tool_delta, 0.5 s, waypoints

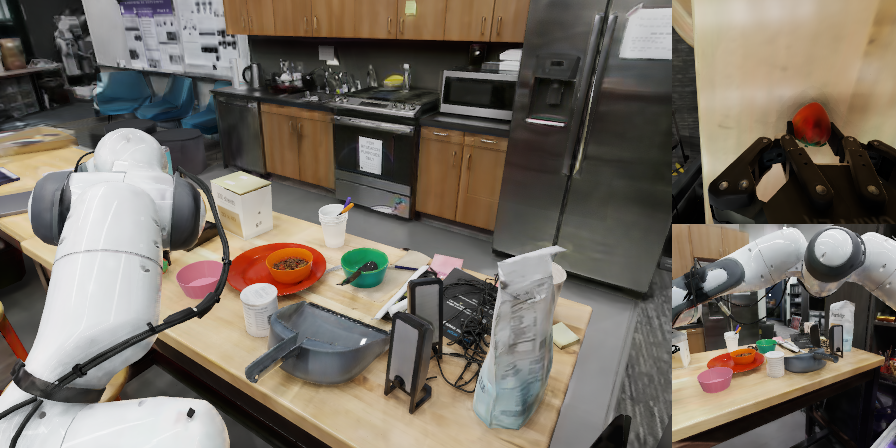R -485 598 997, -1 100 1, 49 0 87, 42. Camera 623, -1 44 90, 100 3 0

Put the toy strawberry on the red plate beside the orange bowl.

R500498430501500500460
